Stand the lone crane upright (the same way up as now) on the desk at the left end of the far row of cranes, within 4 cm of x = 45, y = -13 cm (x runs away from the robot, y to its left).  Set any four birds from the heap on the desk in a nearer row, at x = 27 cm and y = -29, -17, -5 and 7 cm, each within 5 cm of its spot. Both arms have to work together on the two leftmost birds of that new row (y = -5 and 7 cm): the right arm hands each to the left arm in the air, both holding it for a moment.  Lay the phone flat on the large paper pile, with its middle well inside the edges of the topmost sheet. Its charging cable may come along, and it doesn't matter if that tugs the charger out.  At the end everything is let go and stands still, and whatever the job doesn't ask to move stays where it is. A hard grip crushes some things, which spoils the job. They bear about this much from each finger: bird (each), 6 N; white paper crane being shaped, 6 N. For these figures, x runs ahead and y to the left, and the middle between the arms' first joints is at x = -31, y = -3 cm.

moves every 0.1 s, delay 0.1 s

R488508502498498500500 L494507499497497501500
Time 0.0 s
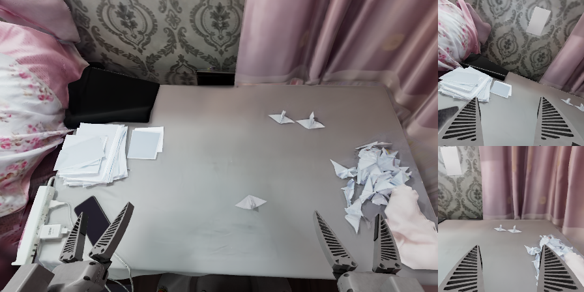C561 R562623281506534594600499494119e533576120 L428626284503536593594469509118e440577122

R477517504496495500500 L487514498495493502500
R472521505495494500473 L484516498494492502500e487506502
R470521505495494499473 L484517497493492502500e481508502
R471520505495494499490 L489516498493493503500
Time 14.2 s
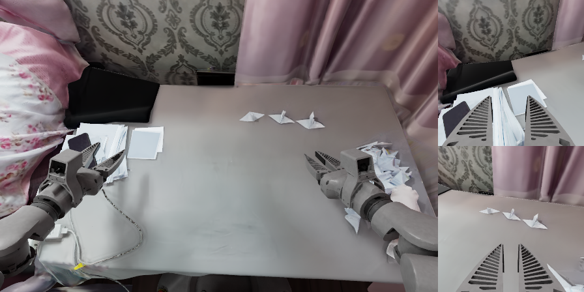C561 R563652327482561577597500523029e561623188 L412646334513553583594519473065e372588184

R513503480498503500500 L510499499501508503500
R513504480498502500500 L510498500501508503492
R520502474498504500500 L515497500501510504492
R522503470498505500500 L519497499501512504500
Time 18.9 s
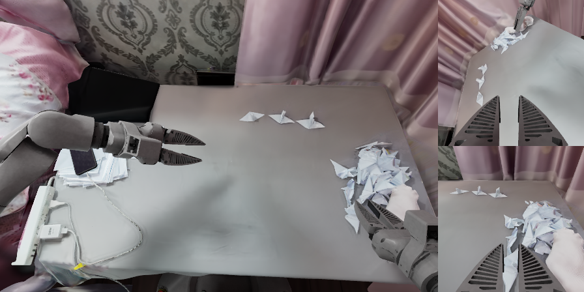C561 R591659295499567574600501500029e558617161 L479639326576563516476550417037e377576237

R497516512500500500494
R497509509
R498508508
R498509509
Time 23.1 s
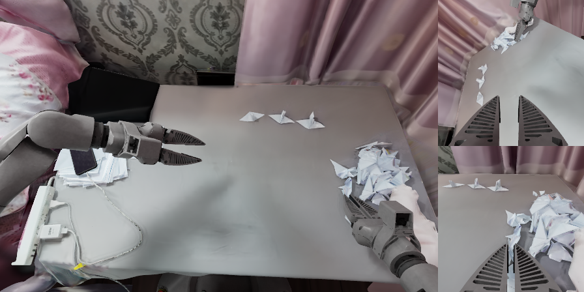C561 R588669303500567575600501500011e555619166 L479639326576563516476550417037e377576237

R493482504
R494475503
R496477503
R499480502
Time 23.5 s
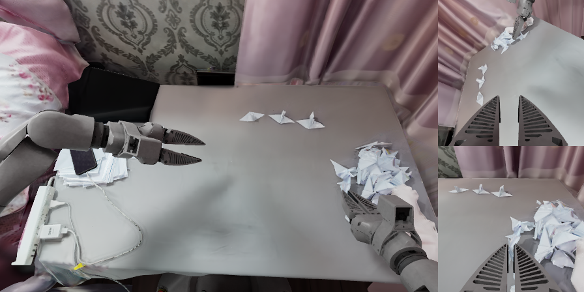C561 R585662304500567574600501500011e555620168 L479639326576563516476550417037e377576237

R501489501
R501496501
hold
hold
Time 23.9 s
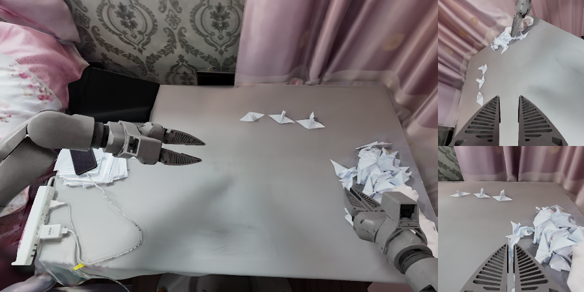C561 R584659305500567575600500500011e556621170 L479639326576563516476550417037e377576237

R489497506
R478494511
R470494515
R470495517
R472495516500501500500
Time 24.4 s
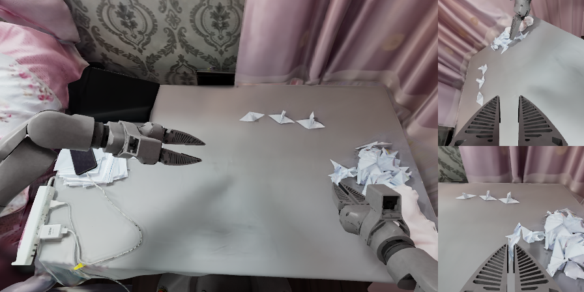C561 R575658309500567574600500500011e552622174 L479639326576563516476550417037e377576237

R472496516
R470497517
R470499517500501501500
R471501516
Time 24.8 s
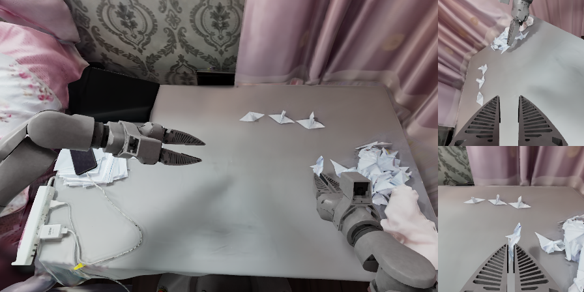C561 R563656316500566575600501499011e545623181 L479639326576563516476550417037e377576237

R469502516
R470503516
R470504516499501500500
R470506516e485499515
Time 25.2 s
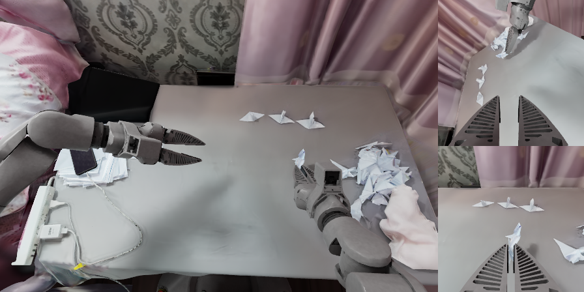C561 R550658323501566575600501498011e538623186 L479639326576563516476550417037e377576237

R470507515e487498513
R472509515500501500500
R475510515
R480509513
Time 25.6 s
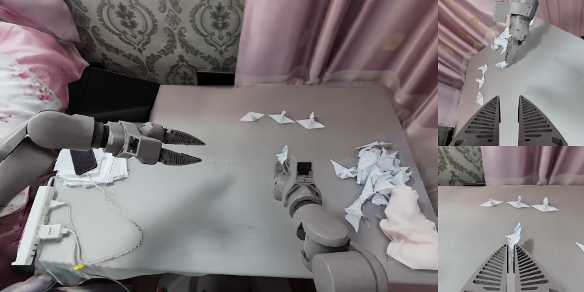C561 R539662328502568574600501497011e532622190 L479639326576563516476550417037e377576237

R484507510
R488507508
R491507506
R494506505
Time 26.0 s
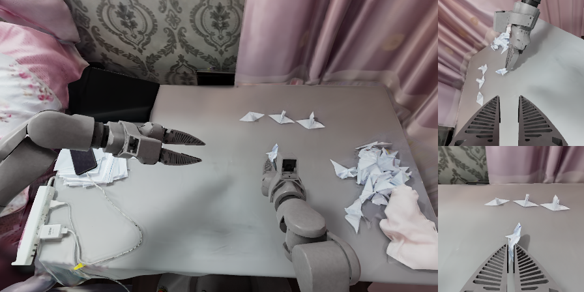C561 R533666332502568574600501497011e528621191 L479639326576563516476550417037e377576237

R495505504
R495504504
R495503503e504501502
R496502503e505501502
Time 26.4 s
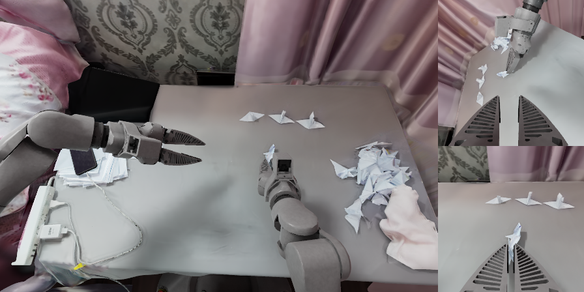C561 R531668333502568574600501497011e528621191 L479639326576563516476550417037e377576237

R498503503
R497503503
R497502502
R498500501
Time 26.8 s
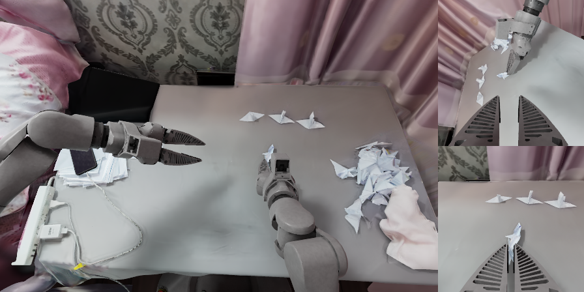C561 R531670333502567574600501497011e529622191 L479639326576563516476550417037e377576237

R498499501500501501513
R498499501500501501513
R498499501500500500508e505501501
Re507502500
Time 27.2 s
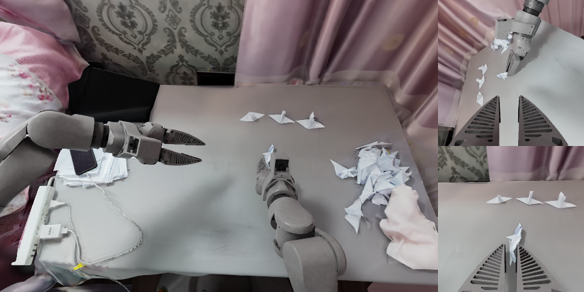C561 R530670333502567574600502496022e528622191 L479639326576563516476550417037e377576237

hold
hold
hold
hold
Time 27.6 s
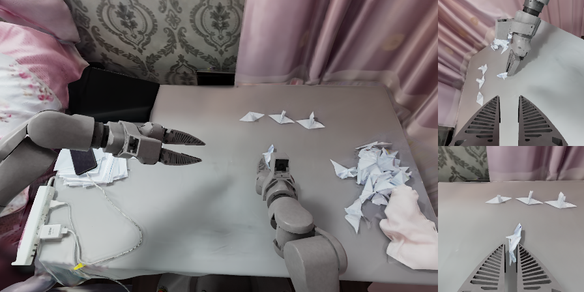C561 R531670334502567574600501496022e529622192 L479639326576563516476550417037e377576237

hold
hold
hold
hold
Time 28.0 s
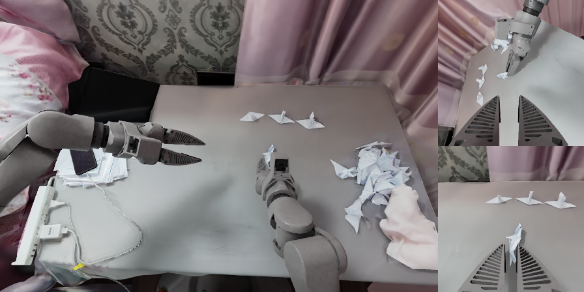C561 R531670334502567574600501496022e529622192 L479639326576563516476550417037e377576237

R500494496
R500487493
R505480489501500500500
R511478486
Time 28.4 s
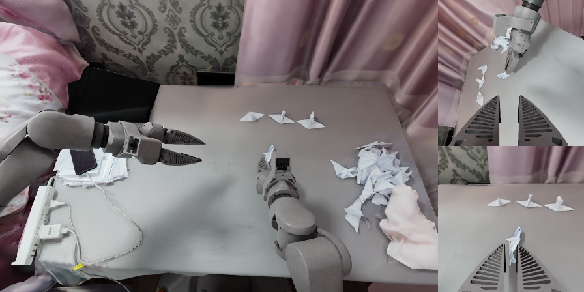C561 R531665333502567575600501496022e530622191 L479639326576563516476550417037e377576237

R523481488501499500500
R531484492502499500500
R529489494502499500500
R529493495502499500507
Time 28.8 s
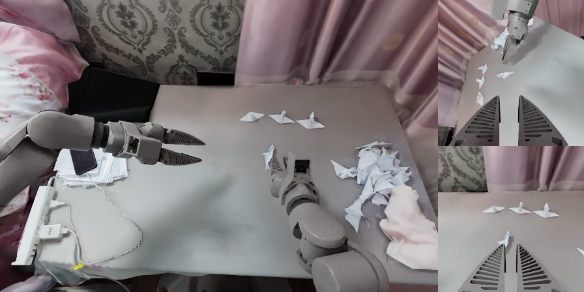C561 R541656329501564577600501497022e536623189 L479639326576563516476550417037e377576237

R533494496502499500507
R535492498503500500500
R536492499503500499509
R536493499503499499509e532500493
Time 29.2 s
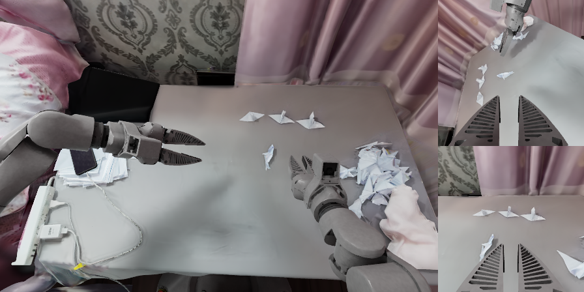C561 R554653328501561579600501498031e545624187 L479639326576563516476550417037e377576237

R535493499503499500505e533499493
R537496500502499499508
R537497500502499499508
R537496500502500500505
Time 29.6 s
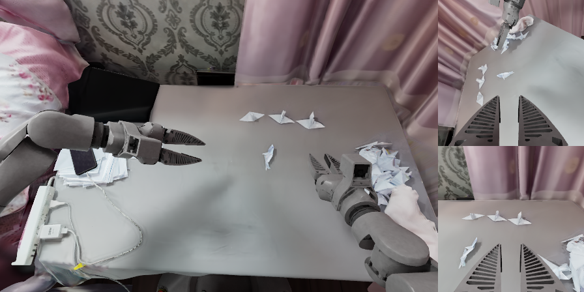C561 R567650328500558581600501499039e555624185 L479639326576563516476550417037e377576237

R536498500502500500505
R536498501
R536499501501499500500
R536499501e526493495
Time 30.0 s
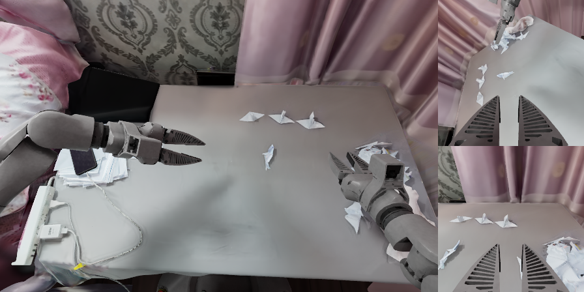C561 R583649329499556583600501500044e565622184 L479639326576563516476550417037e377576237

R537500501501499499500
R536500502502500499500
R522500501
R518502500
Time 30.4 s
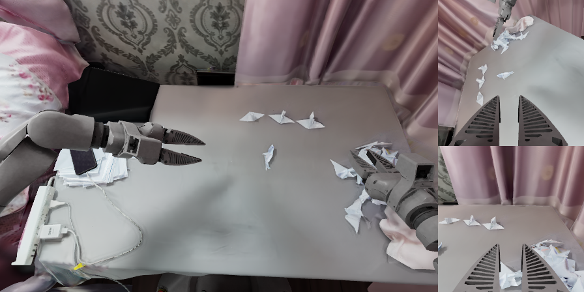C561 R596648330499555584600501500044e573619183 L479639326576563516476550417037e377576237

R520502501
R521502501
R517501502
R514500502
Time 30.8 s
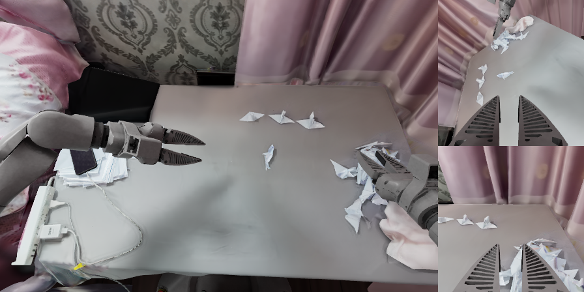C561 R603650330499555583600501500044e576618183 L479639326576563516476550417037e377576237

R511498502
R509497502
R508498502
R508498502
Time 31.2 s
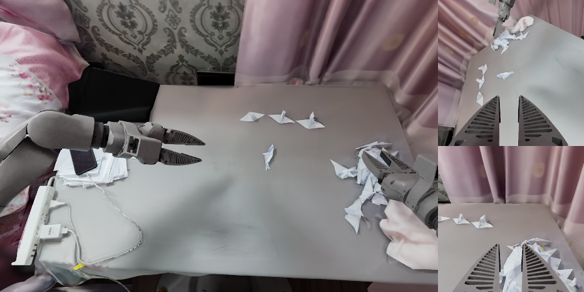C561 R606651330499555583600501500044e577618184 L479639326576563516476550417037e377576237

R508498502
R508498503501499500500
R508498502
R506497501
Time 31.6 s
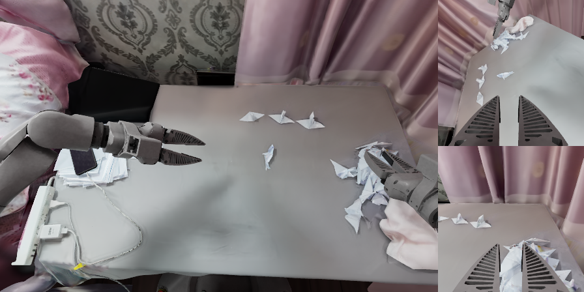C561 R608651330498555584600501501044e578617184 L479639326576563516476550417037e377576237

R503497501
R502497501
R502497501
R502497501
R502497501
R502498500
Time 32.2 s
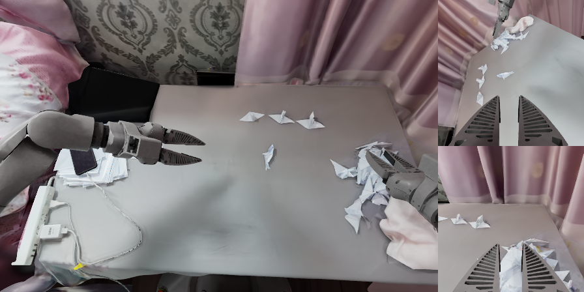C561 R609651331498555584600501501044e579617185 L479639326576563516476550417037e377576237

hold
hold
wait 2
R501506501500506500500
R501512502500511500500
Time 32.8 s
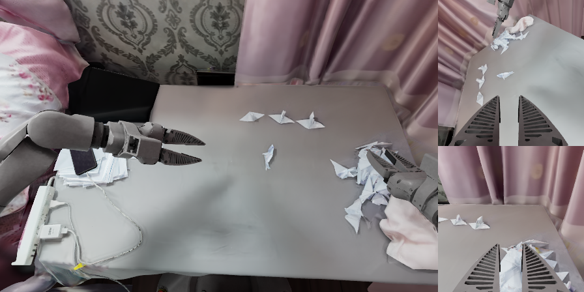C561 R611651331502554584600500498044e576618185 L479639326576563516476550417037e377576237

R496518503500513501490
R498520504500515501490
R496513503500509501494
R495510504500504501500
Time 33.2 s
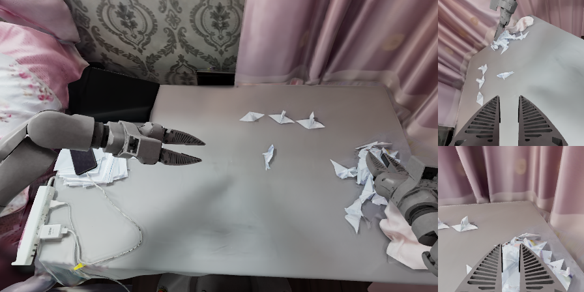C561 R611657332515554583598501481034e566622186 L479639326576563516476550417037e377576237

R499512504500503500500
R499512505500503500500
R499507503
R498505503
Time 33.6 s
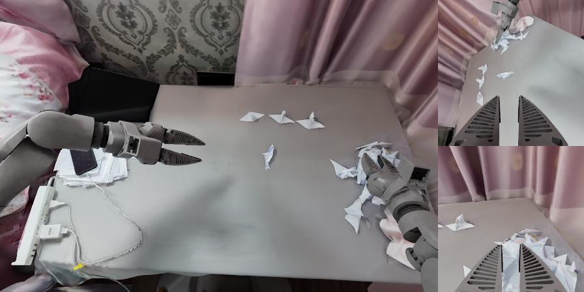C561 R611661333519554582597501477034e562623188 L479639326576563516476550417037e377576237

R498506504
R498506504
R499505503
R498504503
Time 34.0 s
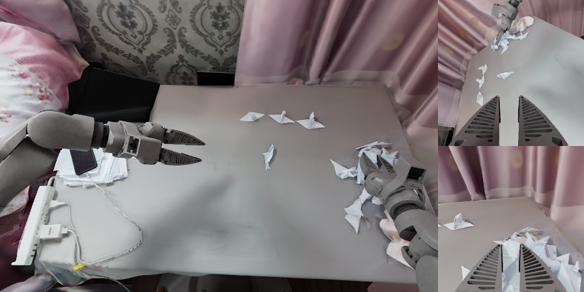C561 R611663334519554582597501477034e562623188 L479639326576563516476550417037e377576237

R498504503500499500493
R498505503500499500493
R498503503
R497501502
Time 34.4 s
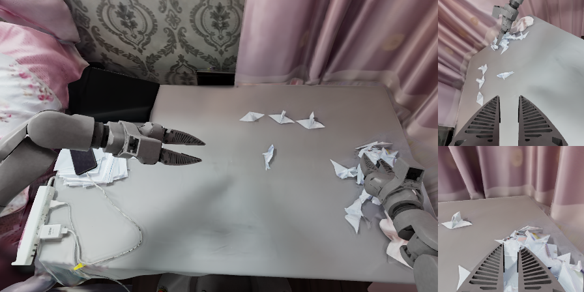C561 R612665334519554582597500477027e562623189 L479639326576563516476550417037e377576237

R497500502500500500492
R496500501500500500492
R497500501
R498500501
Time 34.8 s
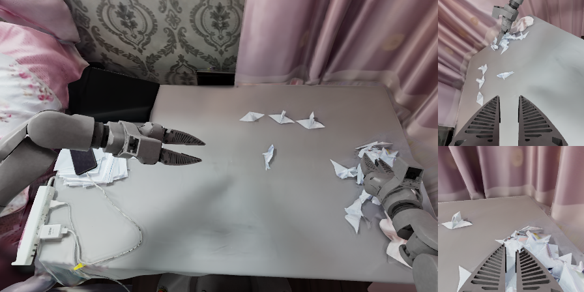C561 R611665335519554582597501477019e562623189 L479639326576563516476550417037e377576237

hold
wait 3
R499500500500500500508
R499500500500500500508
hold
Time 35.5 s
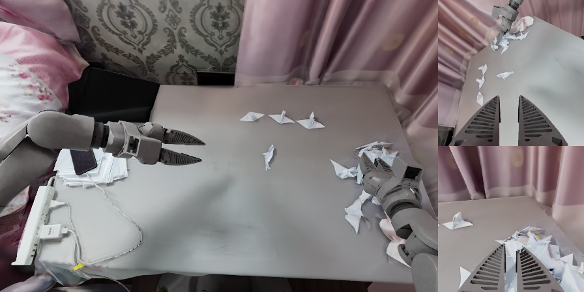C561 R611665335519554582597500477023e562623189 L479639326576563516476550417037e377576237

hold
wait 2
R500501500500500500492
R500501500500500500492
hold
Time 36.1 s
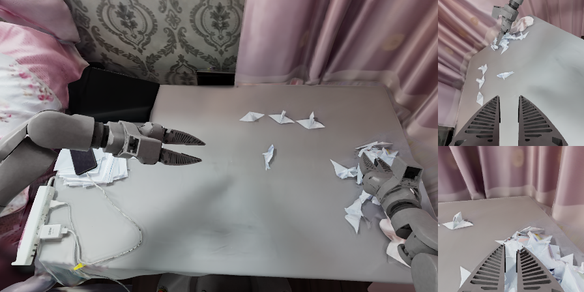C561 R611665335519554582597500477018e562623189 L479639326576563516476550417037e377576237

hold
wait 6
R500500500500500500508
R500500500500500500508
R500500500500500500505
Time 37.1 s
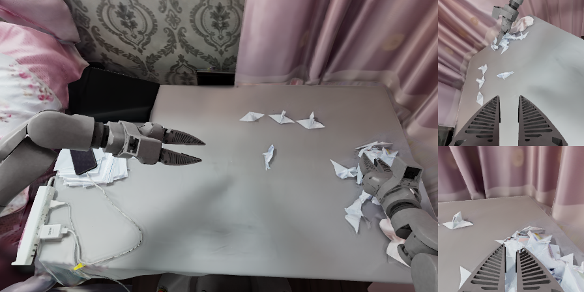C561 R611665335519554582597500477022e562623189 L479639326576563516476550417037e377576237

hold
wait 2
R500499500500500500493
R500499500500500500493
hold
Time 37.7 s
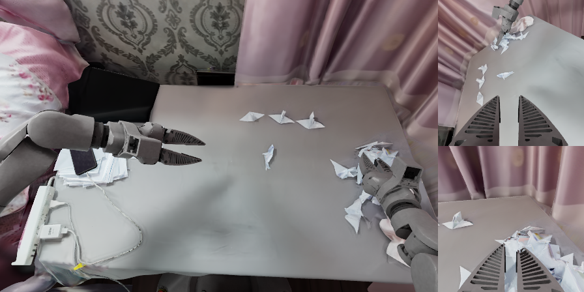C561 R611665335519554582597500477018e562623189 L479639326576563516476550417037e377576237

hold
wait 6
R500497500
R500493500
R501483500
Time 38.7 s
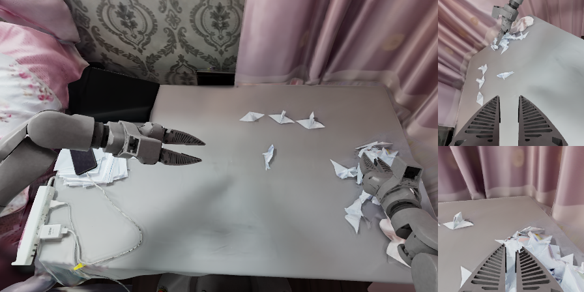C561 R610664335519554582597500477018e562623189 L479639326576563516476550417037e377576237

R502475500
R501476501
R500481501
R501490500
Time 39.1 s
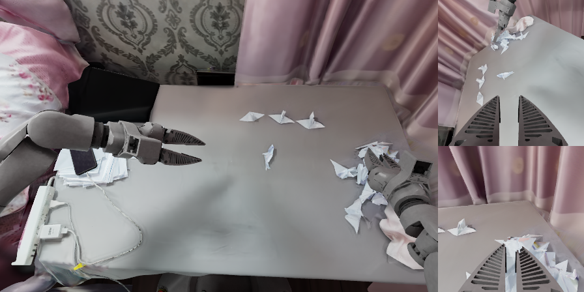C561 R610656335519554582597500477018e563623191 L479639326576563516476550417037e377576237

R501496500
hold
hold
R488497501500499501500
R475494502500497501500
